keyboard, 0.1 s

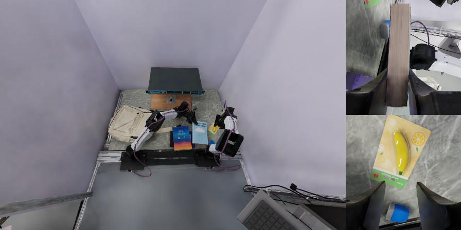R 424 889 419, 11 94 33, 94 1 -33, 44. L 229 877 438, 88 21 -43, 20 -98 -8, 23. Camera 975, 2 86 51, 100 -3 0

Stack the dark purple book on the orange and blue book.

L> x23
